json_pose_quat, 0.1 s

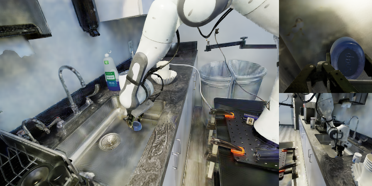R 618 -24 -133, 0 0 -100, 42 91 0, 57. Camera 286 526 430, 39 -79 -47, -92 -37 -14
{"arm": {"position": [0.618, -0.024, -0.133], "rotation": [0.002, 0.216, 0.976, 0.000], "gripper": 0.057}}

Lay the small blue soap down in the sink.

{"arm": {"gripper": 0.037}}
